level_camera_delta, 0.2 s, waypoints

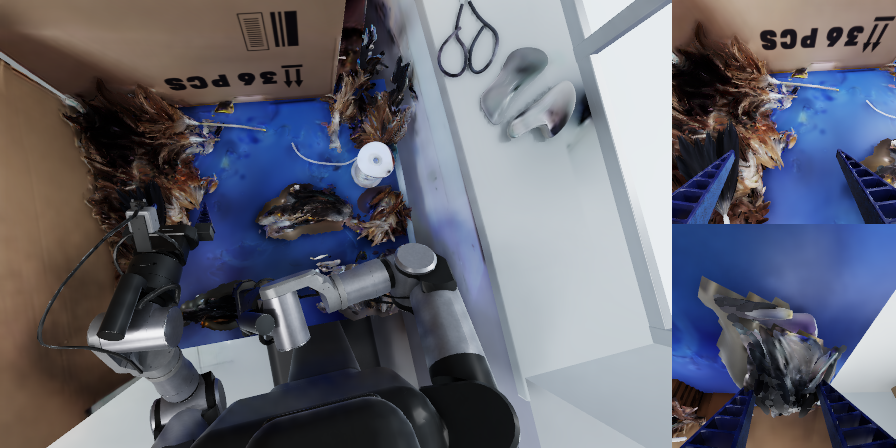R -185 867 -136, -43 90 -8, 18 0 -98, 58. L -282 725 101, -2 56 83, 100 -2 4, 103. Camera 919, 8 99 9, 100 -8 0

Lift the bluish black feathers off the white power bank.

R500499502500500500459 L500500500500500500500
